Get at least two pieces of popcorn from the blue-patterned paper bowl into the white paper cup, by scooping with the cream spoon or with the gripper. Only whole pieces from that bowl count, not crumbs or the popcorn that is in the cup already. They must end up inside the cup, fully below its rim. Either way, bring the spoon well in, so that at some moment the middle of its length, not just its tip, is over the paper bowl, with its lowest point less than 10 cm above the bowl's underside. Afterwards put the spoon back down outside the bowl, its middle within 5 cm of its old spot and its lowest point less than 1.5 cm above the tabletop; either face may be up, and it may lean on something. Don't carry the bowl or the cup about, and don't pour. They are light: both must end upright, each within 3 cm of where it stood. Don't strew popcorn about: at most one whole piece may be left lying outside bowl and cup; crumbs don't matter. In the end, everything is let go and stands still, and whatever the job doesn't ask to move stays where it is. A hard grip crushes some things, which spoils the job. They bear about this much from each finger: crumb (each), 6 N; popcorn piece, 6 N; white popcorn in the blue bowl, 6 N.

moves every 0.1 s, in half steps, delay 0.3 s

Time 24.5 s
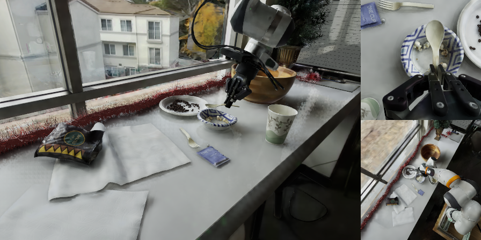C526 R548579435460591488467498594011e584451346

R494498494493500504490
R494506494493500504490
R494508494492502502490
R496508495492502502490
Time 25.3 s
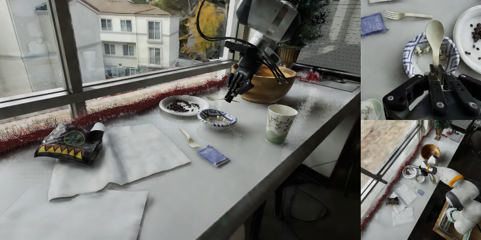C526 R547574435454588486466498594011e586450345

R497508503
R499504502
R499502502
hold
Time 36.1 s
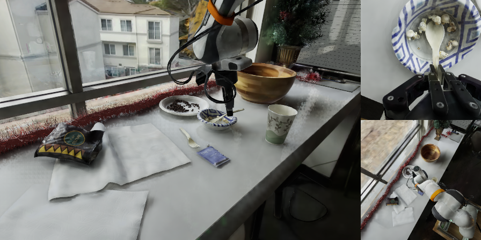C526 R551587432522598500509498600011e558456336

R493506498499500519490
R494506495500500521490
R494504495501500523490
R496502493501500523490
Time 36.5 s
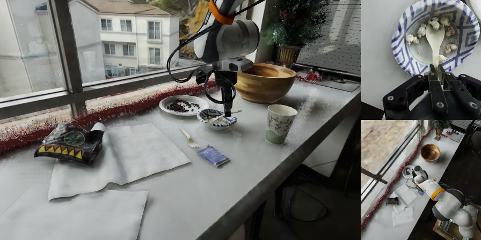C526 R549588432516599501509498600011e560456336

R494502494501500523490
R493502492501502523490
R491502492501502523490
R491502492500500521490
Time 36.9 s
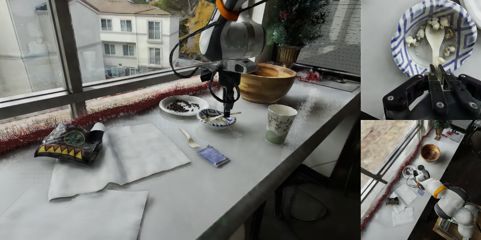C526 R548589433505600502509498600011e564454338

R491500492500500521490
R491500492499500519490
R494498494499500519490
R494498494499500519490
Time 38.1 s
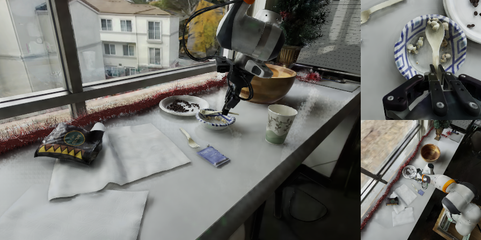C526 R546586434471596505510498600011e578449341

R501476483496500520490
R499472482496500520490
R499468482494500521490
R497466482494500521490
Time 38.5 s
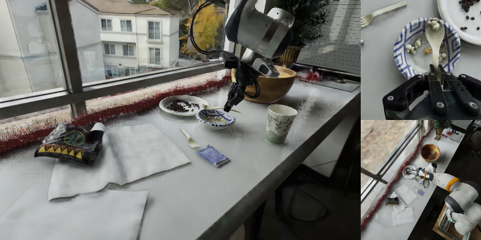C526 R548583434463593507510496599011e583447341

R497470482494500516490
R497476482494498514490
R494488481493498511490
R494498481492500509490
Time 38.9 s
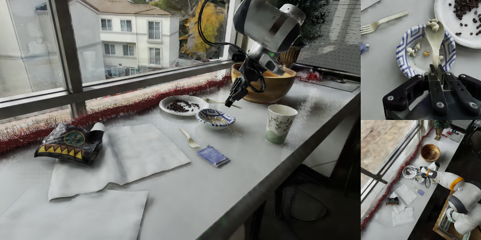C526 R548578434456590508511496599011e586445340

R495504483494500506490
R495508483493500504490
R495508485493500504490
R496506487493500504490
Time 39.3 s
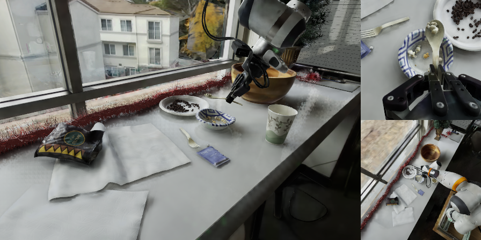C526 R548575434453588508510496599011e587443338

R497506490495500504490
R498504494
hold
hold
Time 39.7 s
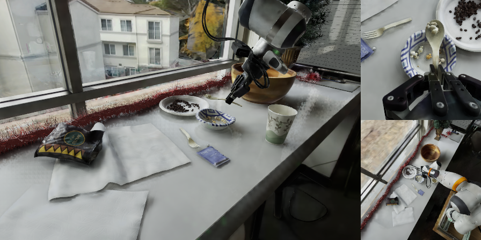C526 R547575432452587506510498599011e588443338

hold
R502502501
R503502503
R503502503
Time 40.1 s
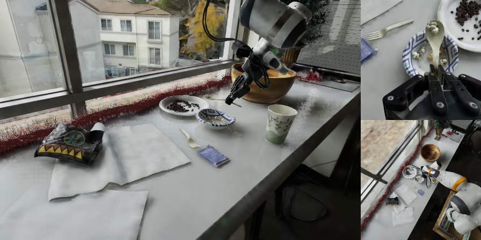C526 R547575432451587505510499599011e588443338

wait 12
R502494501
R506490498
R526466488499500498490
R545444476
R573422459498500494490
R595408442500500492490
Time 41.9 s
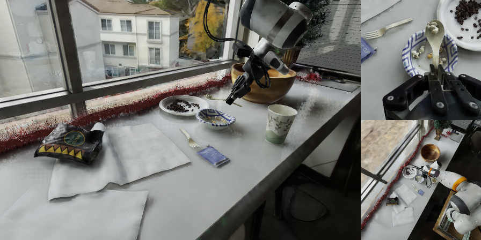C526 R548575432451587506510499599011e588443338

R602418429497500490490
R598434422498500492490
R586454424496502493490
R586472426496502493490
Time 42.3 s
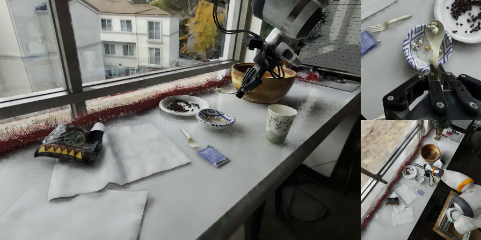C526 R558567431453588506510498600011e591438333

R587482428497500490490
R586486432497498490490
R589486433498498492490
R590484433498498492490
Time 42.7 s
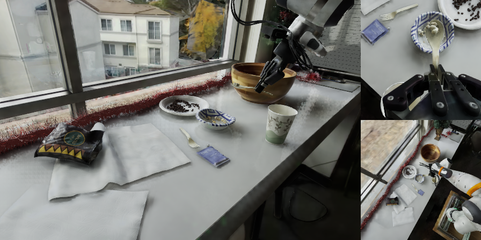C526 R571561424455589506511499599011e596433324

R589484435500498492490
R589488433500498492490
R581492436500496494490
R572496441500496494490
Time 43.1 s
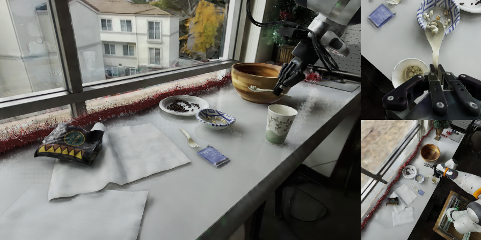C526 R586560417459591505511499599011e600430319

R558496449500496494490
R547498456
R538500461
R534500467
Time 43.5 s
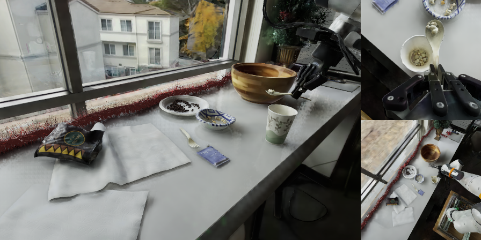C526 R596561412460592505511499599011e603428316

R531500470
R527498471
R525498473
R523498474501498496490
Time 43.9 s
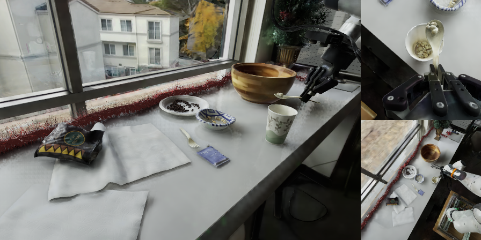C526 R601562409461592505511499599011e604428315

R522498475
R522498477
R518496478
R515494481
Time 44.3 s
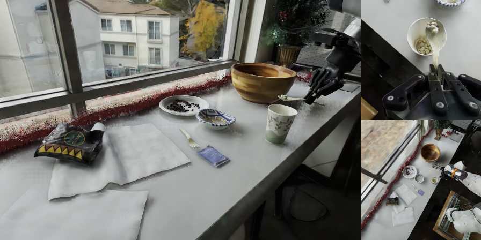C526 R603563407461592505511499599011e605428315

R512494484
R510492484
R510492484
R509492487
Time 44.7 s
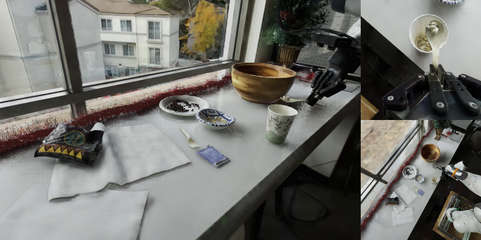C526 R605564406461592505511499599011e605428314

R505494490
R501496496
hold
R499502502
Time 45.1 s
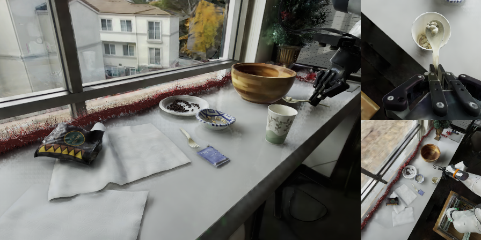C526 R606563405462592504510499600011e606427313

R499504504
R501504504
R501504504
R501504502
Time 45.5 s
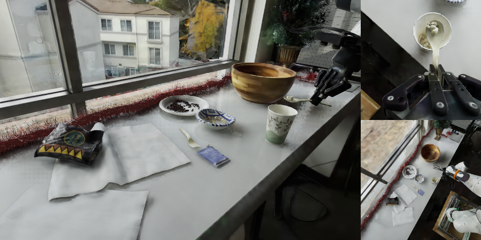C526 R606562404462592505509498600011e606427311

R501504502
R501504502
R501504502
R501504502
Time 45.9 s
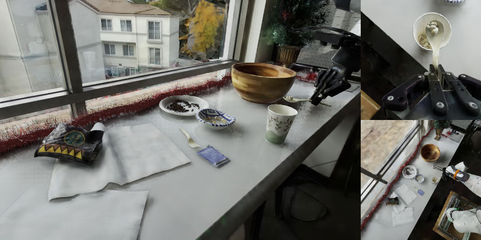C526 R606562404462593505510498599011e606427311

R501504502
R501502502
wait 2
R501498504
R501498504
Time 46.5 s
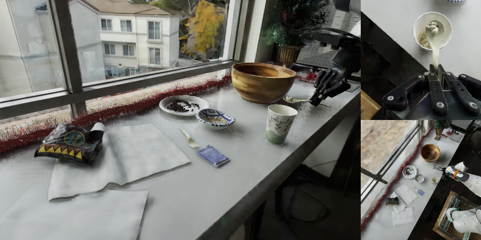C526 R606563404463593505510499599011e606427312

R501498504
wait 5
R499500498498500494490
R498500499497500490490
R494498500499500482490
R488496502498500473490
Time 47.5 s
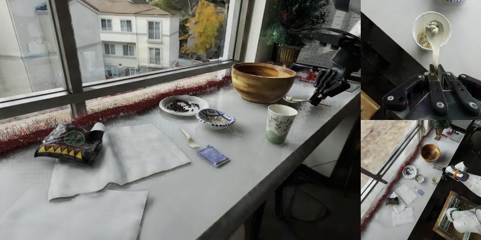C526 R606563404463593505510499599011e606427312

R482494501498500465490
R474492497499500461490
R471488494500502458490
R472488490502502458490
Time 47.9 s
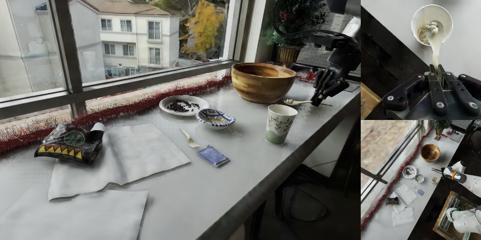C526 R607563405474596502509500600011e605427312

R474486489501502456490
R475488487499502456490
R476488489499502456490
R477490486497500457490
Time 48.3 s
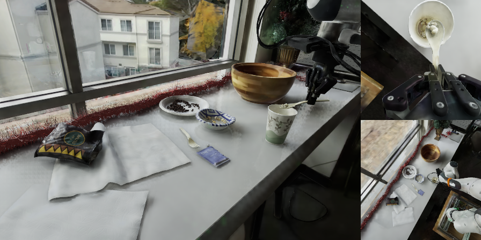C526 R605563406498600500509500600011e603427311

R480490489495500456490
R482492495494502454490
R481494499494502452490
R480498502494502452490
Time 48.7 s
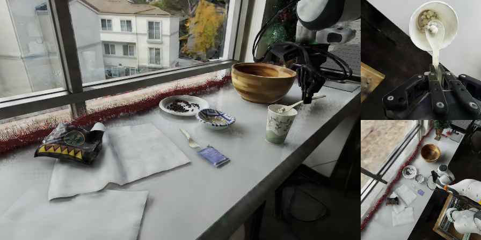C526 R601562405525597500508498600011e600427312

R478500503493502450490
R476500503493500448490
R475500506493500450490
R475500506492500452490
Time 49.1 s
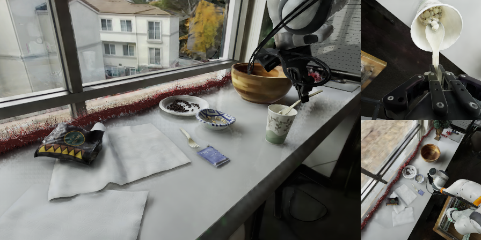C526 R599561405545589499509497600011e596429315

R478500504494500460490
R483500505494500466490
R489498503496500478490
R494498502494502487490
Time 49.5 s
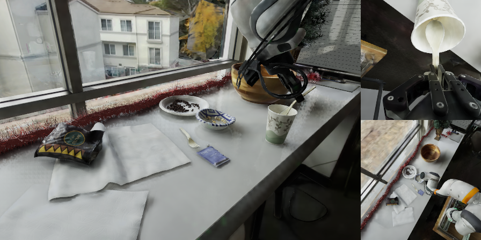C526 R596560405566575497508497600011e588433322

R498492499496500493490
R499486496
R498464492
R497442490
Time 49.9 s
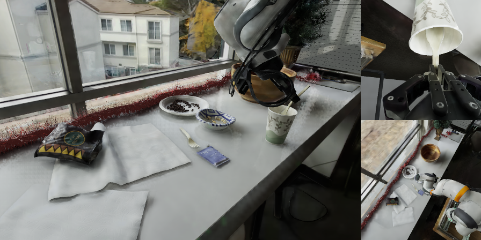C526 R594561406574568496508497600011e583436326

R497414489495500504490
R496394487494500508490
R492404486496502522490
R485426484495506533490
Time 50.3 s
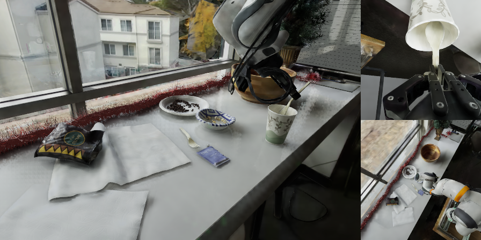C526 R594557407575566496509496599011e584436326

R476464489495510545490
R466494500497510553490
R452518514498510557490
R442530524501510558490
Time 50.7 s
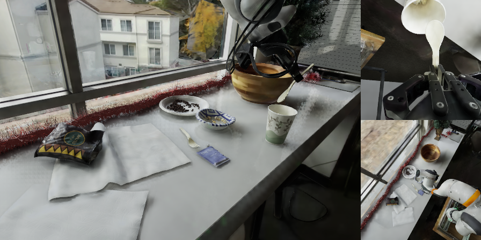C526 R593544409568573495513494599011e588431319

R436534530503510558490
R431534535505510557490
R431534540507510556490
R431536542509510556490
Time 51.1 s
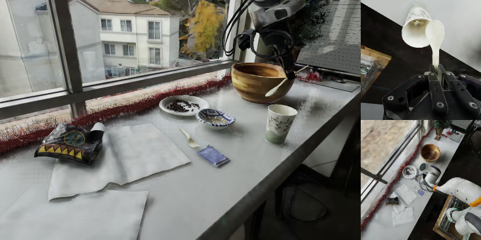C526 R587546412549587494520496598011e592430317

R432546544510510555490
R432554544512510555490
R440568537511508551490
R447580531512508547490
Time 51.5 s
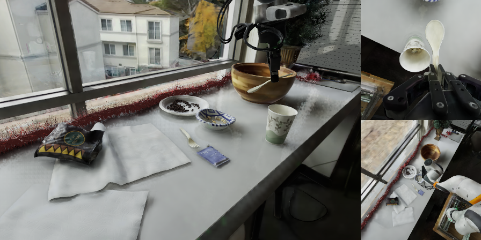C526 R578550419523597497528496596011e593430319

R454578522510506539490
R463582515510506533490
R469576509509504529490
R475570506508502525490
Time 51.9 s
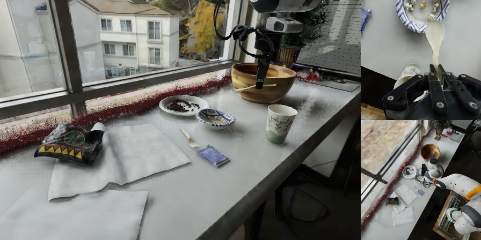C526 R570560426499600503535498594011e592433324

R482560503506502521490
R488540502507502515490
R491530498505500511490
R493524496505500509490
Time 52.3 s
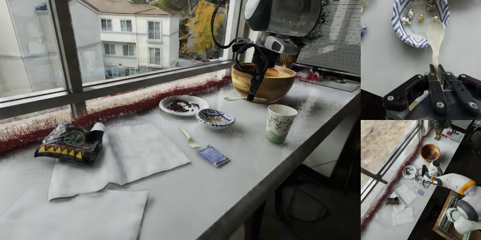C526 R566571428486599507538499592011e591437331

R492522494505500509490
R494522494504500507490
R496522493502498508490
R498522492502498506490
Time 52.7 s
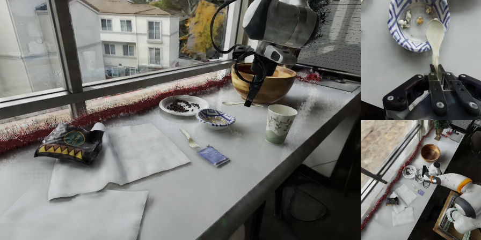C526 R565576430482598509539499592011e591439334

R498518492502498506490
R498514494
R496512495
R496508495
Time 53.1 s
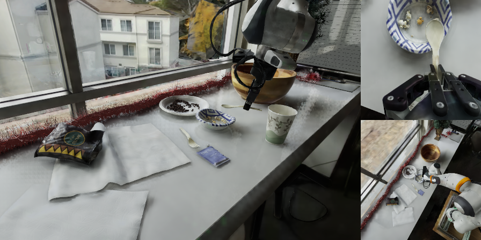C526 R564580429481598509539499592011e591440336

R494506495
R496502495
R497502497
R497500497
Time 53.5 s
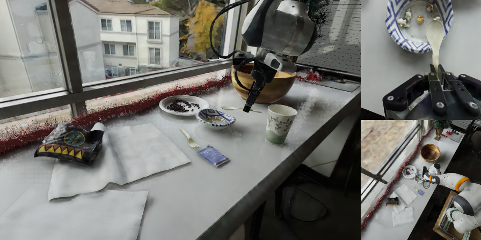C526 R564581429480598509539500592011e591441337

R497500497
R498502494
R498502494
R500502494
